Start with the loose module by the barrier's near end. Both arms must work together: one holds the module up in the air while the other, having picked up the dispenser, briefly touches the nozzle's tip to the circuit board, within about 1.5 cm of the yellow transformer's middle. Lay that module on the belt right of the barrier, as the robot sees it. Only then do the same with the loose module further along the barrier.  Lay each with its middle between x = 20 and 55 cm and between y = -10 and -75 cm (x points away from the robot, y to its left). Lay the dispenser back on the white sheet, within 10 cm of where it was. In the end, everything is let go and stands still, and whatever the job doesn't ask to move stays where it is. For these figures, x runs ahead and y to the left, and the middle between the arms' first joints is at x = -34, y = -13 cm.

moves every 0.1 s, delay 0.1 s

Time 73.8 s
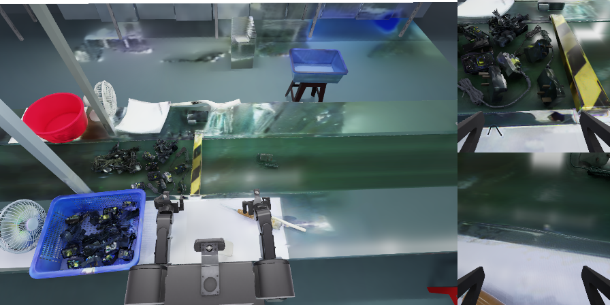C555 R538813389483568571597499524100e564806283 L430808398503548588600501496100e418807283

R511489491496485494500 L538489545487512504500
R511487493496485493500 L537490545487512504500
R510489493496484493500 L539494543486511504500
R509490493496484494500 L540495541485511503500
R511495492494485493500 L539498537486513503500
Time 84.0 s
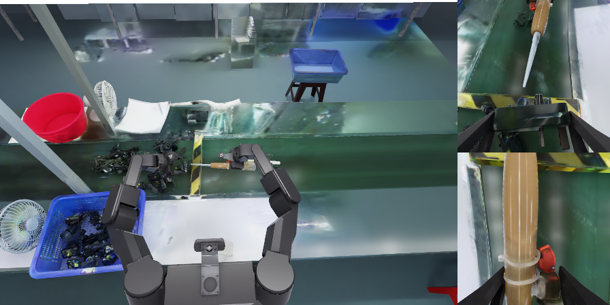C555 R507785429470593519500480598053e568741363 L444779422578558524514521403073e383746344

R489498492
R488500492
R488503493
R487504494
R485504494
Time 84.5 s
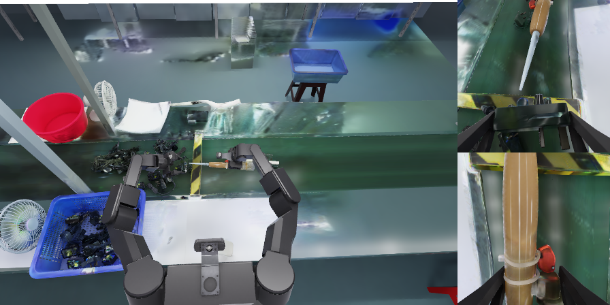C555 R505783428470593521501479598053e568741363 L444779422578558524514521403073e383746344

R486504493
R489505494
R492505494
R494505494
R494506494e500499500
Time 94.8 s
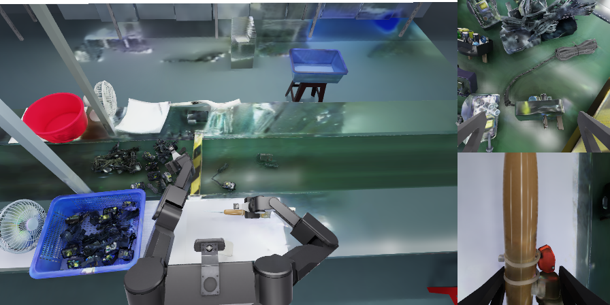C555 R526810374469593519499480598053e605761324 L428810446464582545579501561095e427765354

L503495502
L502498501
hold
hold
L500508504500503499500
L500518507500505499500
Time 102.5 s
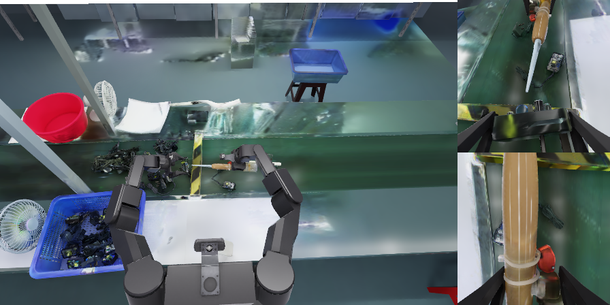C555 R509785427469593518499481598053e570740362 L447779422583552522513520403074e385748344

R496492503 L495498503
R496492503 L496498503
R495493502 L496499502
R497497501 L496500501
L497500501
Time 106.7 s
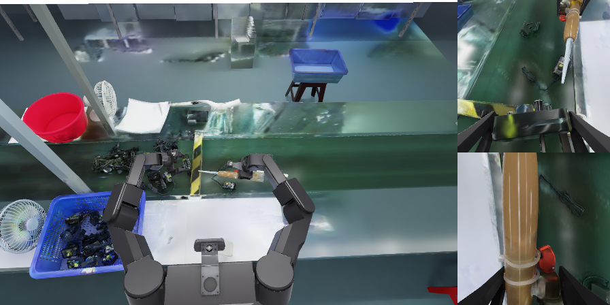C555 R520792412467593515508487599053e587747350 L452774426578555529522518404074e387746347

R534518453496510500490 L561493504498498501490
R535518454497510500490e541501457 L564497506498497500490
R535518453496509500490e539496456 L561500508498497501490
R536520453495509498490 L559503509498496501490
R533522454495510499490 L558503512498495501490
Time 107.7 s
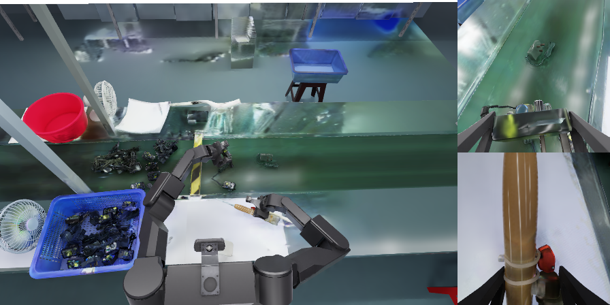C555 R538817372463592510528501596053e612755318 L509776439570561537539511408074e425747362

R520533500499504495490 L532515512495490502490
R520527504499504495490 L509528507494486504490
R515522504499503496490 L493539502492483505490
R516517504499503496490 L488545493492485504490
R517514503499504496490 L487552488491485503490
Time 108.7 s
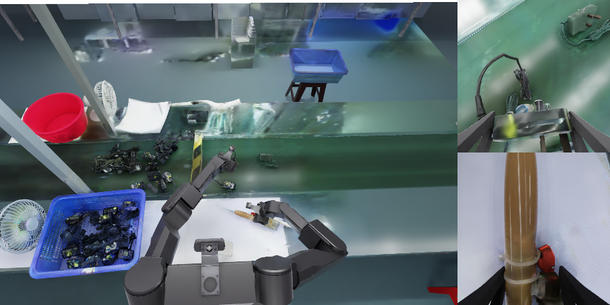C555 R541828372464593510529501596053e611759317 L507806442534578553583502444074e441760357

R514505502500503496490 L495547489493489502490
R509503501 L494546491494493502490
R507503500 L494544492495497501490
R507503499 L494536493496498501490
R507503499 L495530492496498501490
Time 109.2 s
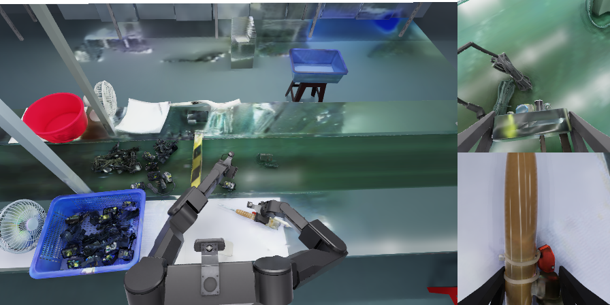C555 R542828372465593511530500595053e611759316 L505819442529580553587501451074e445763356

R506503499 L498522492497500501490e505499500
R504502499 L499518492497500501490e504498500
R502502499 L497513495498501503490
R502502499 L497508497
R502502499 L499505498
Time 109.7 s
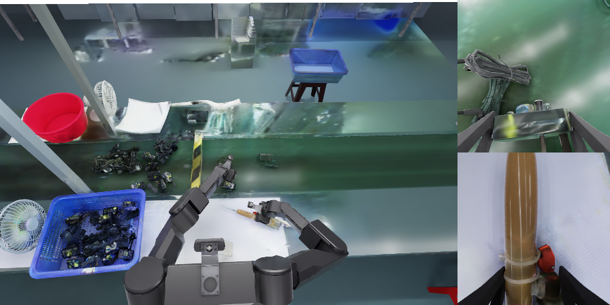C555 R543828372466593512531499595053e611758316 L505825440528581551588500452074e447762356

R502501500 L501503498
L501503498
L501503498
L500503498
L499502498
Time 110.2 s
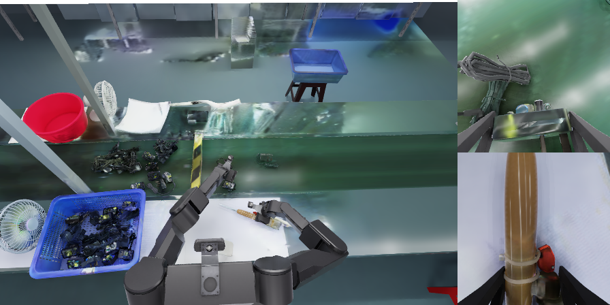C555 R543828372466593512531499595053e611758316 L505825440528581551587500451074e447762356

L500502498
L500502498
L499503499
hold
R501501500499500500537 L499501499500500500522
R501501500499500500537 L499501499500500500522
R500501500500500501533 L499500501500500500520
R494497500501499502512
R494497499
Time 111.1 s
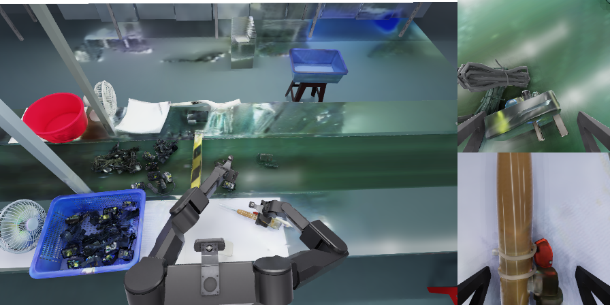C555 R545829373468594511532500595088e612758316 L505826440528582550587500451094e448762356

R494496500
R494496500
R495497500
R497492500 L499495499
R501487499 L498490498
R507474498 L502473501
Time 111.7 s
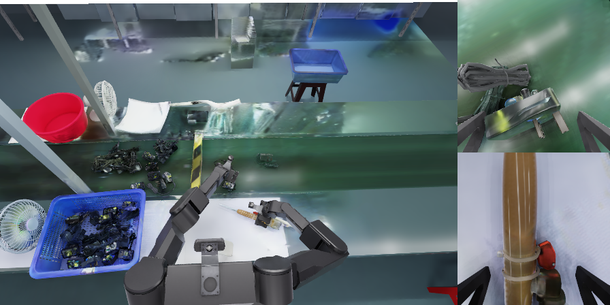C555 R544828371467594510531501595088e613756315 L506824439528582550587500451094e447762356

R513464497 L499465502
R515457501 L500459508
R513455503503499500500 L503453513502500497500
R509465502 L503458514502499498500
R506475503 L502465514503500498500
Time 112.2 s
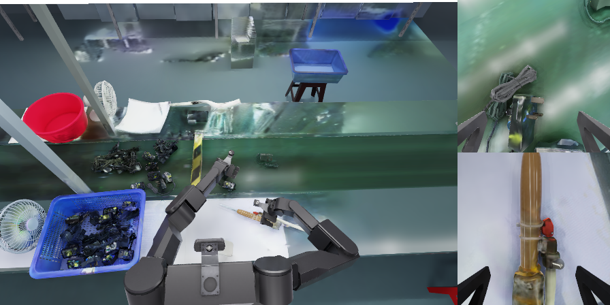C555 R550813369467594509531501595088e617749312 L506809441528583549587500451094e443760357

R501486503 L501483507
R500491504 L499493503
R500493504 L499495502
R500493504 L499495502
R501494504 L499495502
R501494504 L499495502
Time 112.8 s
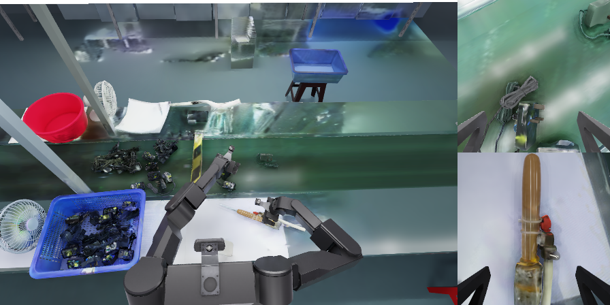C555 R550810369467594509531501595088e619746311 L506806442528582550587500451094e443758359

R501495504 L499495502
R500497502 L499495502
L499496502
L499498501
hold
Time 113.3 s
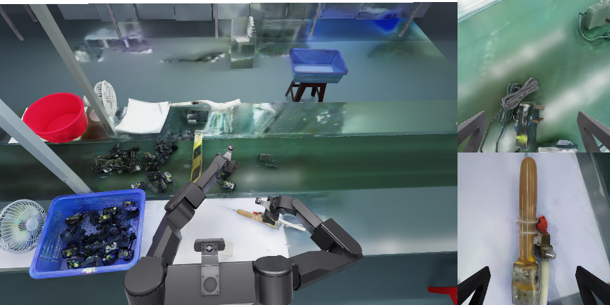C555 R551809369467594511531500595088e619746311 L506805443529582550587500451094e442757359

hold
hold
hold
hold
hold
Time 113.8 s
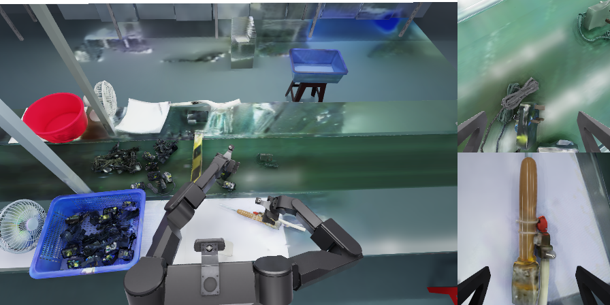C555 R550809369467594511531500595088e619746311 L506805443529582550587500451094e442757359

hold
hold
hold
hold
hold
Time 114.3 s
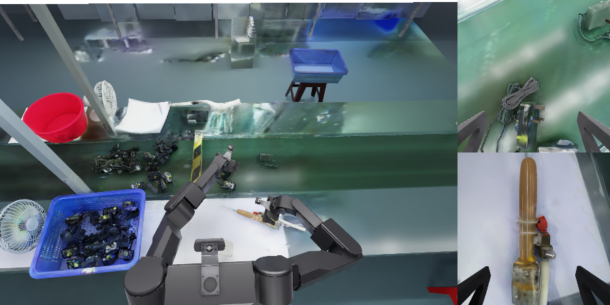C555 R551809369467594511531500595088e619746311 L506805443529582550587500451094e442757359

hold
hold
hold
hold
hold
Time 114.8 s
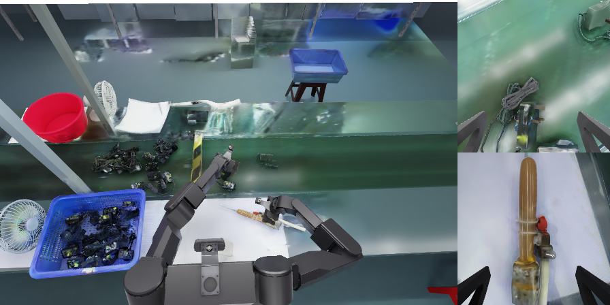C555 R551809369467594511531500595088e619746311 L506805443529582550587500451094e442757359

done
